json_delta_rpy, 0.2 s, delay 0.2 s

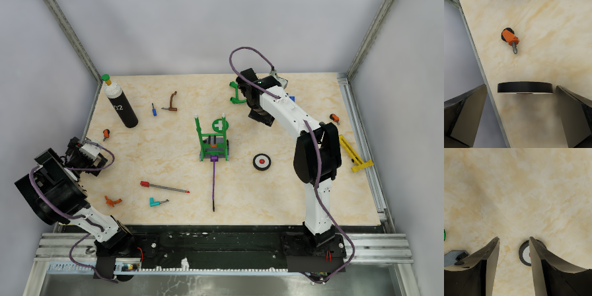R 415 -169 133, 41 -35 -84, -55 -83 8, 36. L 335 484 54, 88 -21 -42, -42 -76 -50, 88. Camera -158 -46 946, 49 4 -87, 1 -100 -4

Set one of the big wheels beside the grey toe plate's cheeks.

{"right": {"grip": 0.42}, "left": {"position": {"x": 0.9, "y": 0.0, "z": -2.0}, "grip": 1.00}}
